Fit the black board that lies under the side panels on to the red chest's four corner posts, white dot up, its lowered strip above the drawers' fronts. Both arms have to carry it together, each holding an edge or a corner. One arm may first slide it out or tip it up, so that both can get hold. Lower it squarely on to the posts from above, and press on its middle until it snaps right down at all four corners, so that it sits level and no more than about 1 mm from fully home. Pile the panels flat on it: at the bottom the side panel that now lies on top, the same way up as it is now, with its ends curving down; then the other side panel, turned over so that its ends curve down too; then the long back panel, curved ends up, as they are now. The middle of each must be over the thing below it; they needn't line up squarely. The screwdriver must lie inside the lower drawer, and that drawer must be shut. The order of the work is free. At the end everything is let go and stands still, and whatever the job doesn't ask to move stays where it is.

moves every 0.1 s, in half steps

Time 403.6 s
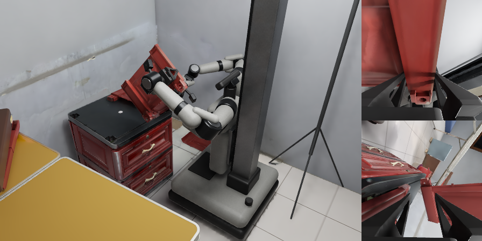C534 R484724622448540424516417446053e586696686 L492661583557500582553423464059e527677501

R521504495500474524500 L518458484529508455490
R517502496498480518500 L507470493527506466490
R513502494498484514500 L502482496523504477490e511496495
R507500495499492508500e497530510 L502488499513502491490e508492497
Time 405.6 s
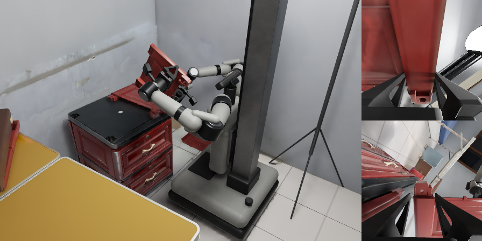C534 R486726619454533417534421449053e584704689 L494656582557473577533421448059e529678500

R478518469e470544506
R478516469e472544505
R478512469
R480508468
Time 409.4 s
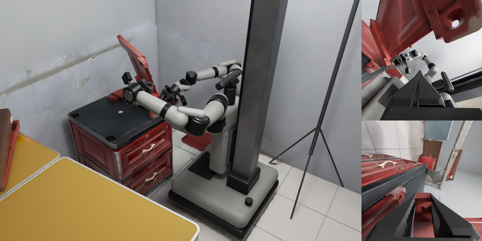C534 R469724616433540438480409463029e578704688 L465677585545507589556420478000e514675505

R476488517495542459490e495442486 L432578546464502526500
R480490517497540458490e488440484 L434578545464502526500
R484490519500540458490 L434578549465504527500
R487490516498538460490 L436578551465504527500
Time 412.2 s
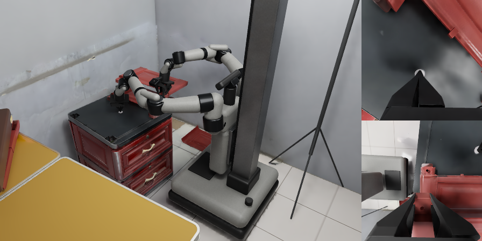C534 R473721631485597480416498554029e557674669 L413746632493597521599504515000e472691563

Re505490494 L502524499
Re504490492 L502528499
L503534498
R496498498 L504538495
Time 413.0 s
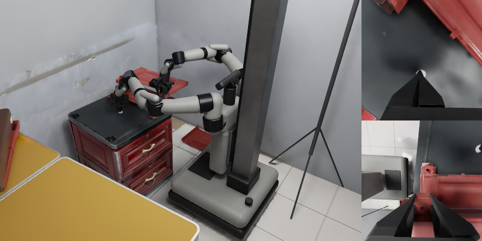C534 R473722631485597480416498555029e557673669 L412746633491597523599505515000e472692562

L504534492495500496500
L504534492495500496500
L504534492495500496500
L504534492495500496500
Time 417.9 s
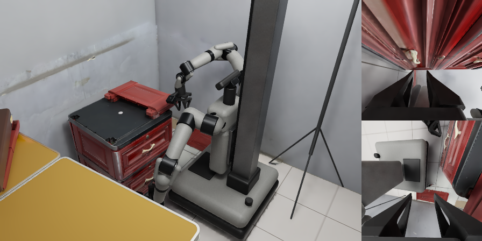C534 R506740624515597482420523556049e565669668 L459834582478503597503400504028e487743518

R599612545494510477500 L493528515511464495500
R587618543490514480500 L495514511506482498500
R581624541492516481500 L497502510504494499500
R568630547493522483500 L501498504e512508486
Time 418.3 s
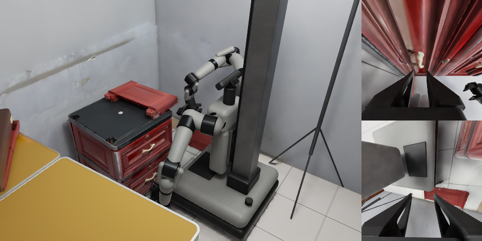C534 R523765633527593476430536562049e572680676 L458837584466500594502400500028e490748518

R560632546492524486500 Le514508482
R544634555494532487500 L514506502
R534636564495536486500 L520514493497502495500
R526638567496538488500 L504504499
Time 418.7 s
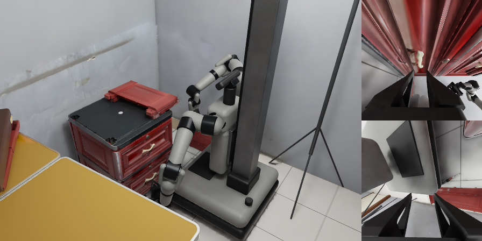C534 R530791644529590467447544573049e574695683 L459837584466500594501400500028e491749517

R523640567496538491500e510596527 L497498502
R519640568497538490500e507602524 L497498502
R516640567497540490500 Le511506487
R515640566500540493500 Le512506486
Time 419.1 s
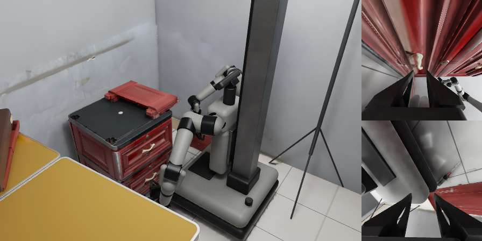C534 R533816658526588460469547583049e574711687 L458837584466499594502400500028e492750516

R511640561501538494500 L506502498
R511638556503536493500 L506504498
R511634553504536495500e496606488
R509606537503530498500e502588486 L496496501
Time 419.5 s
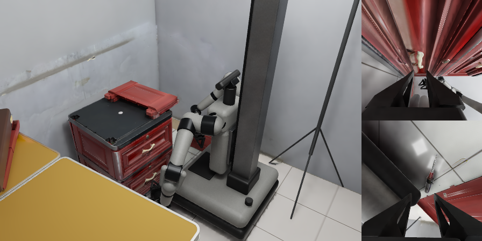C534 R535845674517589458495544590049e572731686 L459837584466499594501400500028e492750515

R518582522500524497500
R511542505499512498500
R494512502 Le509506491
R487496499 Le507504493
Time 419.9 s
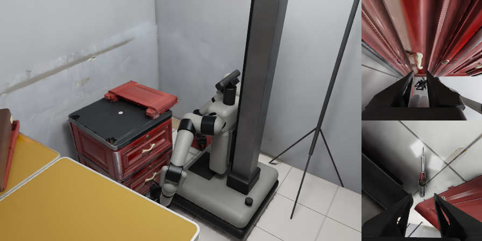C534 R538854675516589457503543590049e572739684 L458837584466499594502400500028e493750514

R488496501
R490496503 L503504498
R488496501 L493498500
R491496501 L493498500
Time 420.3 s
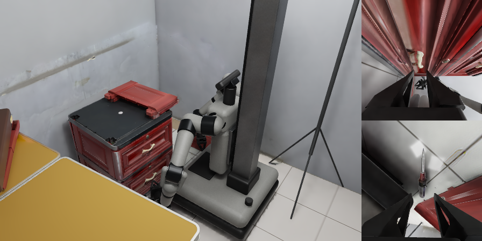C534 R538853675516589457503543590049e572739684 L459837584466500594501400500028e493750514

R494498502
hold
hold
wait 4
R501510492510502497500 L494502512
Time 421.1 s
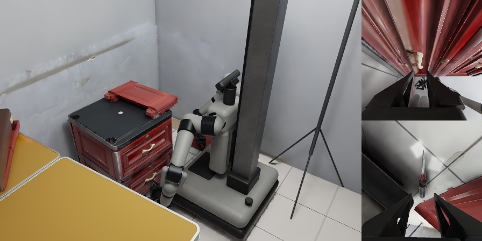C534 R536853676514590458503542591049e572739684 L459837584466500594501400500028e493751514

R503520483521502495500 L487502524500502497500
R510530466526500491500 L482502533
R520538459526500489500 L479502537
R520540466516500491500 L477502536
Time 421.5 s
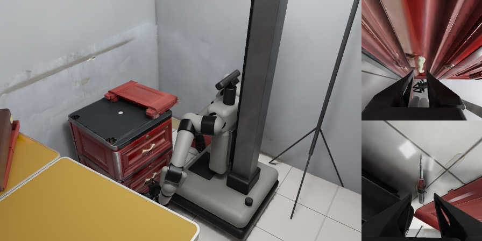C534 R536859671516595474505525597049e572744682 L456838590467500594500400500028e493753516

R517542473505500494500 L480502534502500499500e507522507
R518542484 L488500521e510516500
R520544490 L499502506
R513528491 L516510498499502496471
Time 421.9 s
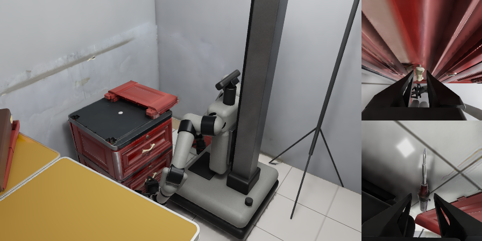C534 R538866668519595476506523597049e571749679 L453838593466499594500400499022e494755517

R507512493 L508504501499502498471
R503504498 L503502500499502498484
R506504501 L503502500500500500487
R506504501 L504502499499500498487
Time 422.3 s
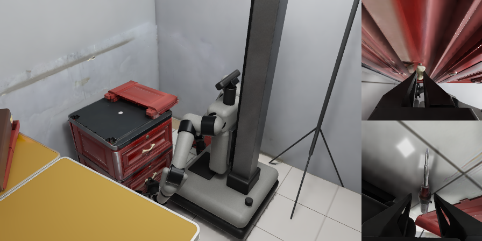C534 R538866668519595476506524597049e571750679 L453838593466499594500400499014e494755517

R506502501 L504502502500502500487
R505502497499500498460
R505502497499500498460 L504502502
R503502498499500498465 L506502501
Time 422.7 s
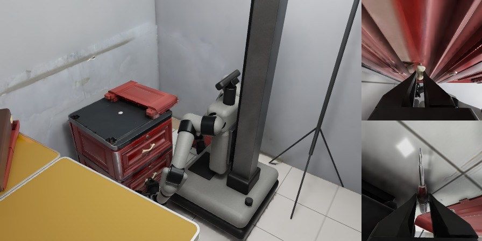C534 R539867668519595476506524597026e571750679 L453838593467500594500400499014e494755517

R503502498500500500474 L504502502
R503502498500500500474e509506499
R503502498500500500474
R504502499
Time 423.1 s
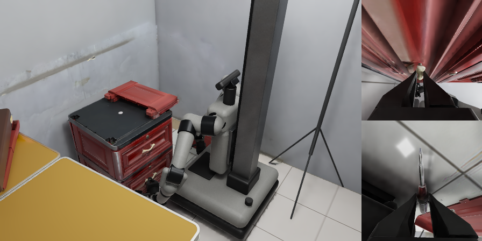C534 R538867668519595476507524597026e571751679 L453838593467499594500400499014e494755517

R504502499
R503502498 L521500485
R503502498 L541500468
R503480508 L565500454
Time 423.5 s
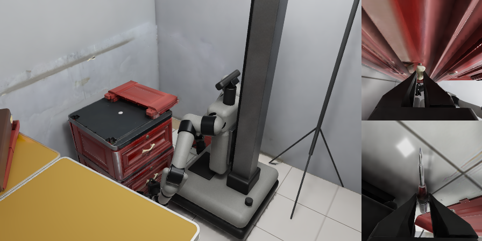C534 R538866668519595476506524597026e572750679 L457838590467499594501400500014e495754515

R500458517 L572500446e524482461
R497430520 L571500445e527482461
R491406521 L571500442
R486400522499502498476 L568500447
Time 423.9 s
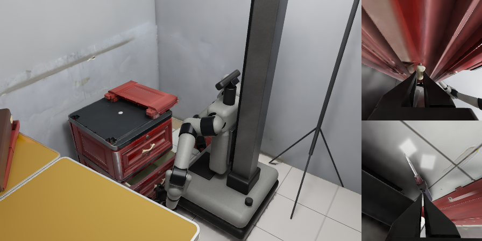C534 R536854669517595474506526596001e575743683 L469838579467499594501400500014e498750509

R493426525 L563500450
R509460513e517482510 L538500471
R500500500500500500500 L500500500500500500490
R500500500 L500500500
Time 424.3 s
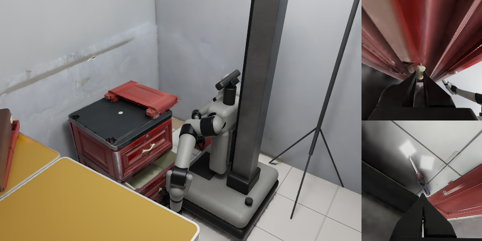C534 R535848671517595474506525597000e578739685 L475838575468499595500400499014e499749507

R504494499
R501492504
R501494504
R502494503
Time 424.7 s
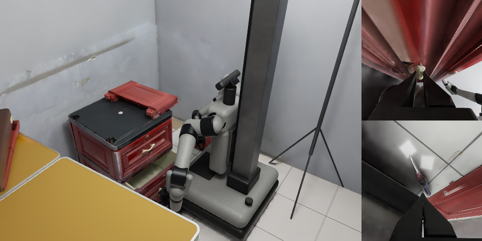C534 R536848670517595474506525597000e578740684 L475838575468499595500400499014e499749507

R501494504
R485504493506488501530
R470514482511476505530
R449530456514460510523
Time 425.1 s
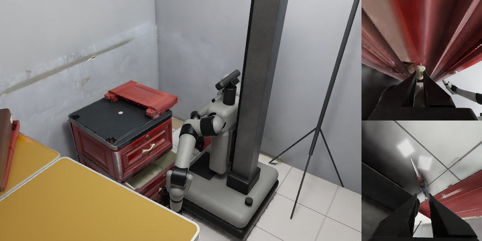C534 R532850668517597480495521598027e575741683 L475838575467499595501400500014e499749507

R436538445516452513500
R438534448514458512500
R454528459511468509500
R475516479507482507500e487524485
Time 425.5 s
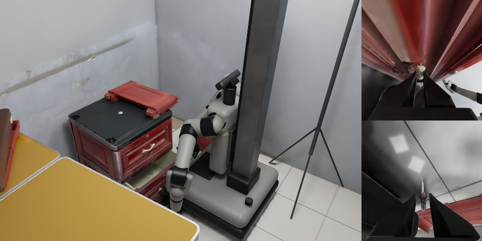C534 R522855660513599493469511594029e567747679 L475838575467499595501400500014e499749507

R491508491504494502500e500514493
R503502498
R502500503
R501500504
hold
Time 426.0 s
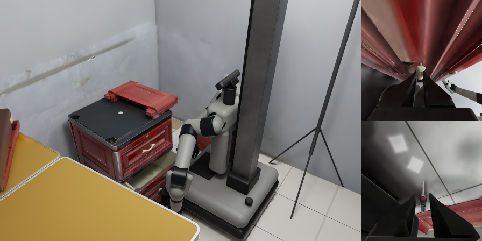C534 R522856659513599494468510594029e567749678 L475838575467499595501400500014e499749507

hold
hold
hold
R502516499
R503532498
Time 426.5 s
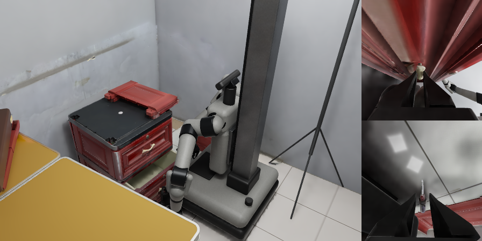C534 R523858660514599496468509594029e567750678 L475838575467499595501400500014e499749507

R505544494
R500544486494500502500
R497542485494500502500
R496540488
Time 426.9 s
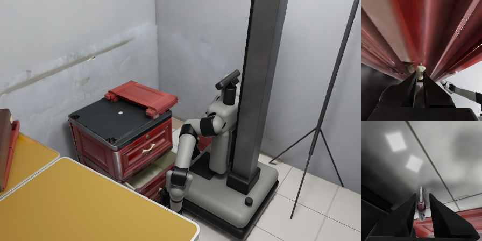C534 R524865660514599496468509594029e565753675 L475838575467499595501400500014e499749507

R495524486
R494508487
R493500493495500503471
R494500495497500502471
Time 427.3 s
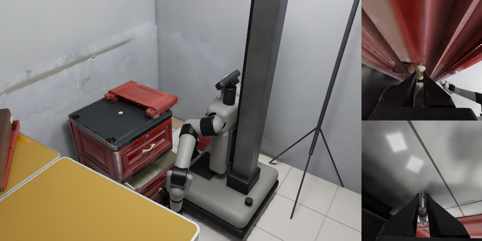C534 R524868659514599495468510594011e565755674 L475838575467499595501400500014e499749507

R495500496497500502484
R495500496498500501494
R496500498498500501494
R496498498498500501494
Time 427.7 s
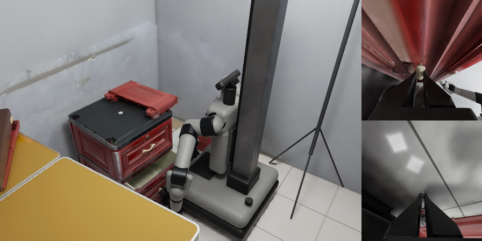C534 R524868659514599494468510594006e564755674 L475838575467499595501400500014e499749507

hold
hold
R481500508
R464500518
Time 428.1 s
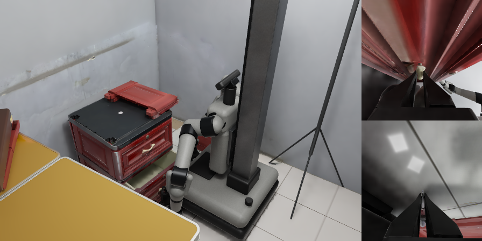C534 R524868659514599493468511594006e564755674 L475838575467499595501400500014e499749507

R446498528
R438496530
R443496526e465504486
R447496523e467504484
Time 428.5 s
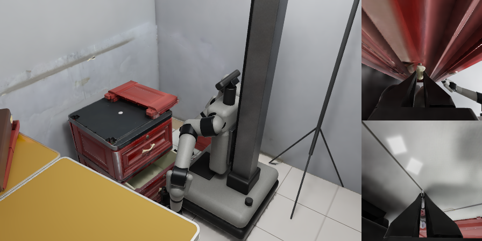C534 R511868665512599493468510594006e557755671 L475838575467499595501400500014e499749507

R473498510
hold
R504500499502500499540
R507502500502500499540
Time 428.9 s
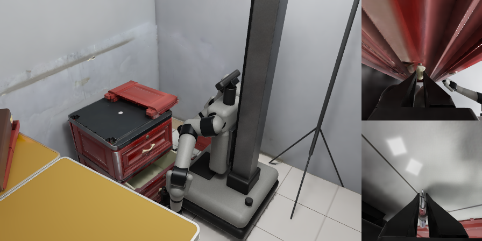C534 R509868666512599493468510594024e554755670 L475838575467499595501400500014e499749507

R506502501502500499535
R504502499500500497514
R504500499
hold
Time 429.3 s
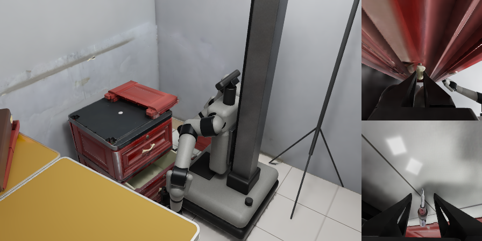C534 R509868666512599493468510594048e555755670 L475838575467499595501400500014e499749507

hold
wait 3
R503474505501500502500
R507446507501500504500
R543444529505500511500
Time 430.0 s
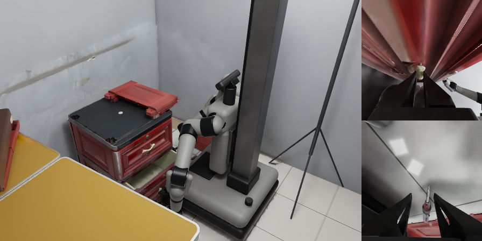C534 R509862664509599492467511594048e559752674 L475838575467499595501400500014e499749507

R582458552509502513500
R604476553508504511500
R592480543505504511500
R547488521503502508500
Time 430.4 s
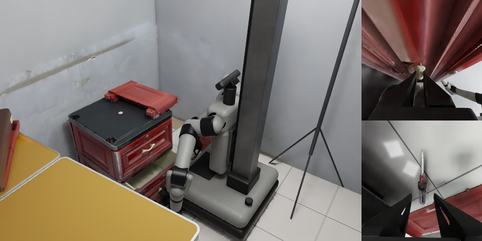C534 R525856672502600497468504595048e575745682 L475838575467499595501400500014e499749507

R516496508
hold
R495500496
R496500498
R496500498
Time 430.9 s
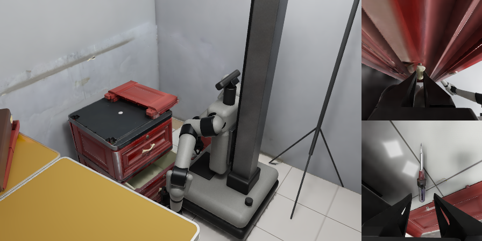C534 R527856673501600497468503595048e577744683 L475838575467499595501400500014e499749507

hold
hold
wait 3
R493516493
R486534488
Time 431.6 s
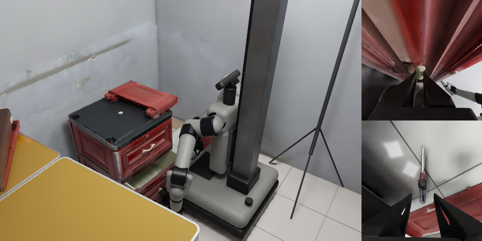C534 R526858672501600497468503595048e576745682 L475838575467499595501400500014e499749507

R485544489
R488542494
R491540501
R494540499
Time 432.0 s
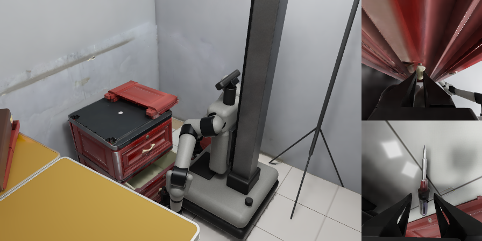C534 R525866671501600498468502595048e573751679 L475838575467499595501400500014e499749507

R496524498
R494508499
R492498503498500501460
R493498505498500501460
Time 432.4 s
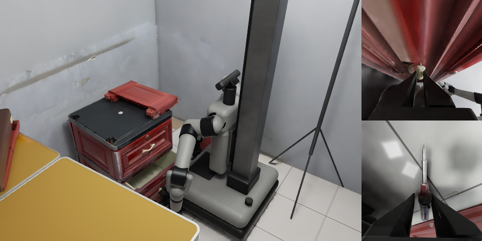C534 R525868670501600497468503595031e573752678 L475838575467499595501400500014e499749507

R493498505500500500465
R495498503500500500473
R496498505500500500473
R498500504500500500473
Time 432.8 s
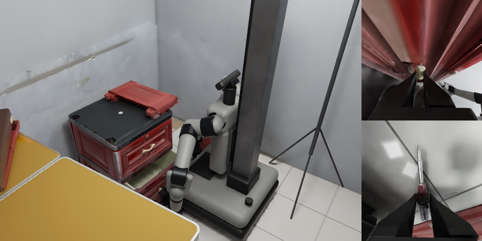C534 R525868670501600496468504595027e573752678 L475838575467499595501400500014e499749507

R498500504
R498498504
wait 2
R497476502
R493452505
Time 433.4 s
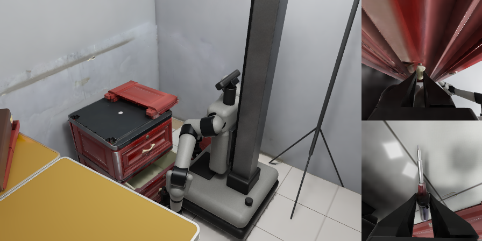C534 R523866670500600496468504595027e573751678 L475838575467499595501400500014e499749507

R492428506
R502422516
R509430513e530462521
R508438511e529470516
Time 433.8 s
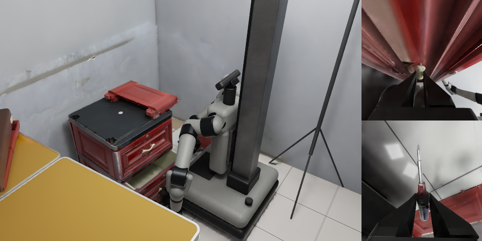C534 R521851671499600496467503594027e576743683 L475838575467499595501400500014e499749507

R509466506
R514490502
R508500501
R507500500
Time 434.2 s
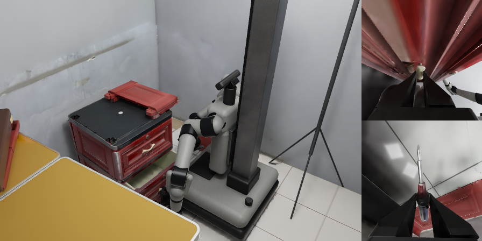C534 R521848672499600497467503594027e577742684 L475838575467499595501400500014e499749507

R507500500
R506500498
R507500500
R506500501
hold
